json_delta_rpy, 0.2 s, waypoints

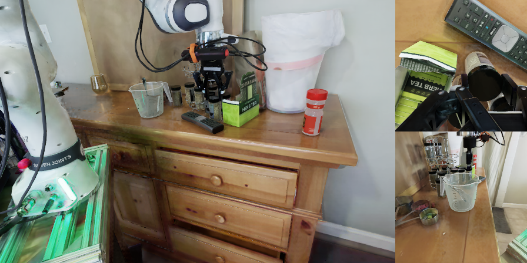R 492 107 92, 0 0 -100, -75 66 0, 44. Camera 214 -599 346, 25 86 -45, 94 -32 -9

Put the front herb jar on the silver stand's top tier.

{"arm": {"position": {"x": -0.5, "y": 1.9, "z": 20.7}, "rotation": {"roll": 0.2, "pitch": 0.3, "yaw": 0.5}, "grip": 0.05}}
